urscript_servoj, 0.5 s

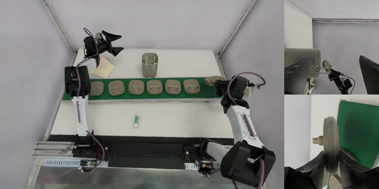R joints -15 63 41 -9 6 71, 350 -384 177, 80 -32 -51, -58 -18 -79, 23. L joints 4 138 103 37 50 -94, 616 197 211, 69 -73 -2, 3 0 100, 88. Camera -124 11 844, 50 3 -87, 5 -100 -1
servoj([-0.2570, 1.1062, 0.7211, -0.1561, 0.1022, 1.2433]) # right
rq_move(188) # right
servoj([0.0771, 2.4012, 1.8015, 0.6536, 0.8718, -1.6466]) # left
rq_move(1) # left

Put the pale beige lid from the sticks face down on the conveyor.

servoj([-0.2843, 1.2672, 0.6706, 0.0804, 0.0298, 1.3867]) # right
rq_move(221) # right
rq_move(0) # left
